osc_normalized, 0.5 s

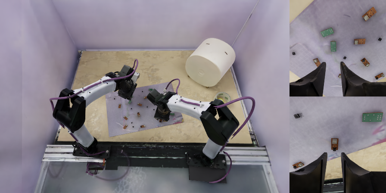R 205 -64 37, 23 -3 -97, -22 -97 -3, 25. L 310 140 78, 33 -14 -94, -35 -94 1, 26. Camera -139 -23 915, 48 7 -87, 8 -100 -3

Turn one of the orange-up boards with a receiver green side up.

[0.040, -0.033, -0.048, -0.065, -0.042, -0.013, 0.40, 0.000, 0.000, 0.000, 0.000, 0.000, 0.000, 0.40]
